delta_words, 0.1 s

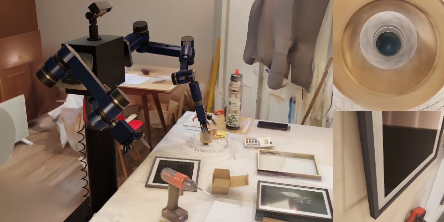R -103 781 1575, 70 62 -36, 64 -77 -9, 74. L 204 803 1836, 26 97 0, -3 1 -100, 63. Camera 852, 0 34 94, 100 0 0

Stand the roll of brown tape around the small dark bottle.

R right 0 tipaway 0 open 1 L left 1 down 8 away 1 tipaway 0 close 42
